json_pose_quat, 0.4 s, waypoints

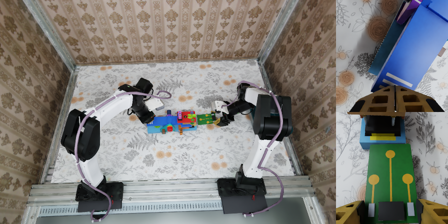R 328 -231 48, 1 70 -71, 100 3 5, 53. L 309 89 88, 3 -24 -97, -85 -52 10, 0. Camera -138 -9 939, 49 1 -87, -3 -100 -2
{"right": {"position": [0.328, -0.231, 0.048], "rotation": [0.257, -0.636, -0.672, -0.278], "gripper": 0.053}, "left": {"position": [0.309, 0.089, 0.088], "rotation": [0.098, 0.870, -0.478, 0.072], "gripper": 0.000}}

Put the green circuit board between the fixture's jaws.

{"right": {"position": [0.320, -0.225, 0.052], "rotation": [0.279, -0.640, -0.662, -0.274], "gripper": 0.040}, "left": {"position": [0.307, 0.090, 0.090], "rotation": [0.104, 0.870, -0.477, 0.068]}}
